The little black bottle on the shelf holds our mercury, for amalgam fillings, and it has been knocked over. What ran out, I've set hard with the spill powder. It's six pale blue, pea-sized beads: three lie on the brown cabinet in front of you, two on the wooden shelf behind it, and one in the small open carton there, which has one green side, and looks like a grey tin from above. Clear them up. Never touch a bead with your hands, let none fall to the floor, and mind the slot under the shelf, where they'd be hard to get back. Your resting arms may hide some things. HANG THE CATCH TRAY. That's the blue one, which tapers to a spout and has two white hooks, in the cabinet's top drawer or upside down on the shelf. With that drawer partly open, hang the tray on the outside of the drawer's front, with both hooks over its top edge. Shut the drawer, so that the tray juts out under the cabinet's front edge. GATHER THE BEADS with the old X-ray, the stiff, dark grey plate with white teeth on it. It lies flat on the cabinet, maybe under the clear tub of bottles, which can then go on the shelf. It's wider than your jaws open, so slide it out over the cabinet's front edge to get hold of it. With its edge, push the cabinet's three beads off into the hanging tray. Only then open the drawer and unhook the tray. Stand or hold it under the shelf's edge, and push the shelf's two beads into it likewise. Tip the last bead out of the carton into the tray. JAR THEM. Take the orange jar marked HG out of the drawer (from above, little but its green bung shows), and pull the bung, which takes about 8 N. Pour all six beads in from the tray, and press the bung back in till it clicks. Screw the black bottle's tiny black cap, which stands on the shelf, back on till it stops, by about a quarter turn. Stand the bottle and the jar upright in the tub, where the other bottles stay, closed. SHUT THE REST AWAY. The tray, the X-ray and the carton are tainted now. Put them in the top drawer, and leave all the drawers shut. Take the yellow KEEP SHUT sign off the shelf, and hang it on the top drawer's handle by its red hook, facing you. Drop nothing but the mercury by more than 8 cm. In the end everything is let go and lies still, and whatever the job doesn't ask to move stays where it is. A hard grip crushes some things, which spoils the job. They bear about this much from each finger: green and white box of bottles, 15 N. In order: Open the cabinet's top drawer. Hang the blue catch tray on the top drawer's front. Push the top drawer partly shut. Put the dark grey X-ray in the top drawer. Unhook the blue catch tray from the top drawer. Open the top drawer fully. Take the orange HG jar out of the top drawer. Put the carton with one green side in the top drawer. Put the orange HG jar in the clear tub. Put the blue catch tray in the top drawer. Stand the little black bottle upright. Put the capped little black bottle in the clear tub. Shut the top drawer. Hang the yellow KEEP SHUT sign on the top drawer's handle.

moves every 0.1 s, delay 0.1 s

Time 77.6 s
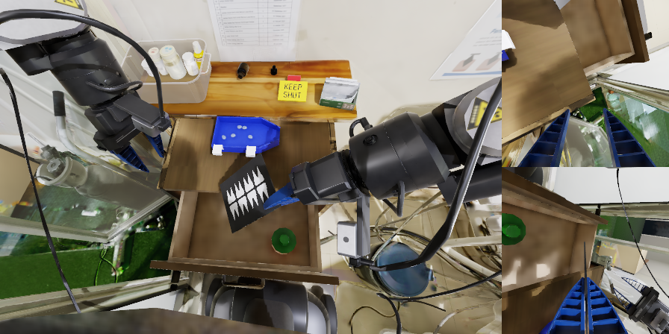C565 R492591274424564488438424484003e599516250 L431599301509592462460469414044e391515275

R478520473494509504498 Le501495499
R477521475495508504498e485508520
R477522475496507504498e472502530
R484515482497504503498
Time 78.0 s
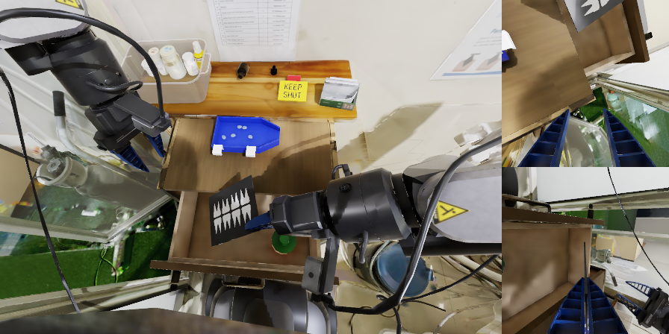C565 R481600266418557497443418499003e594519257 L431599301509592462460469414044e391514275

R487520487497503499498
R483526495497505498498
R481533492496505498498
R487523494497503499498
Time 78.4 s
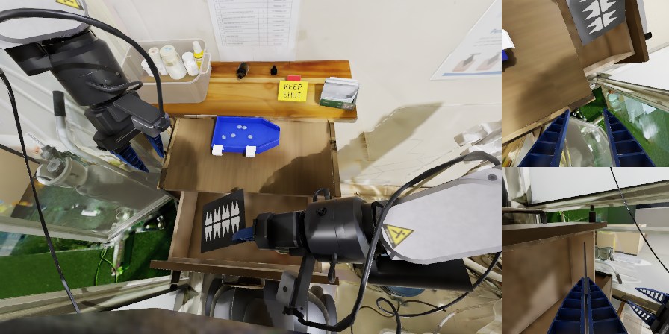C565 R475609263418557501443418505003e585524266 L431599301509592462460468414044e391514275

R489522497497503499498
R488525500498504498498
R488525498498503498498
R490519498498502498498e492523502
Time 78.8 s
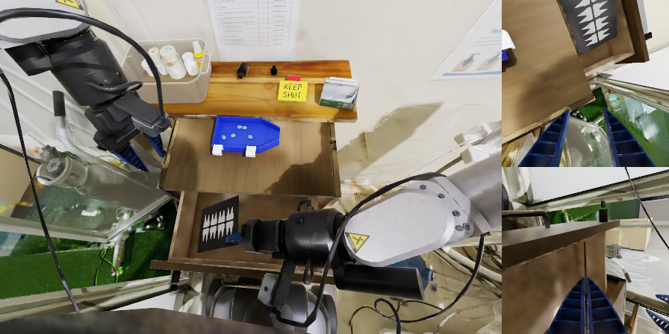C565 R470619262419559503441420511003e578533271 L431599301509592462460468414044e391513275

R493513500498502499498e498520498
R495509500498503500498
R498510500
R499510501499501499498
